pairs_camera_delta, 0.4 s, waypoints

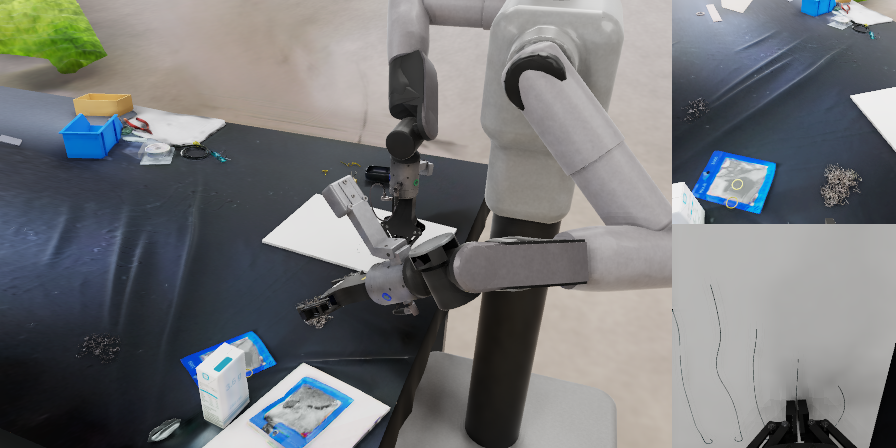R 138 54 1357, 1 86 51, 90 22 -38, 1. L -21 111 980, -58 22 78, 67 -41 62, 70. Camera 758, -1 -86 -51

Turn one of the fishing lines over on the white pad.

R: position x=+0 y=-7 z=-2 rotation rx=+0.2 ry=+0.2 rz=+0.2 grip=-1
